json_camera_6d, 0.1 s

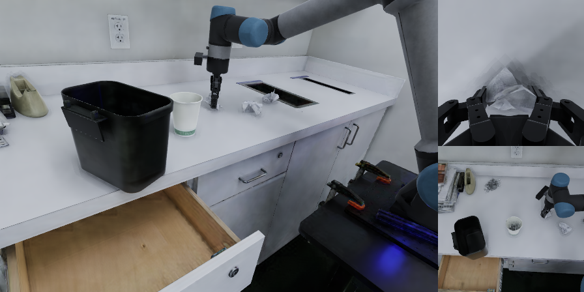R -19 -163 906, -11 87 49, -2 -49 87, 56. Camera 329, 11 -87 -49
{"arm": {"position": [-0.019, -0.163, 0.906], "rotation": [-0.994, -0.087, -0.070, -0.018, -0.491, 0.871], "gripper": 0.056}}

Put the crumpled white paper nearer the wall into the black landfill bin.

{"arm": {"position": [-0.019, -0.164, 0.903], "rotation": [-0.994, -0.087, -0.069, -0.018, -0.491, 0.871], "gripper": 0.016}}
